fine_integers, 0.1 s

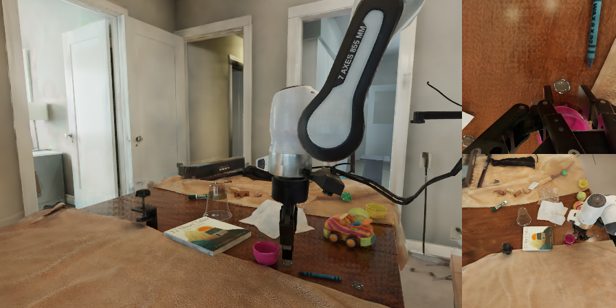R 430 38 35, 0 0 -100, -35 94 0, 34. Camera 203 552 315, 59 -80 -12, -80 -59 -1
42961,3833,3451,-5502,30888,-57,3395

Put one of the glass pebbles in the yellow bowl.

42801,3638,2742,-5500,30906,-53,3396
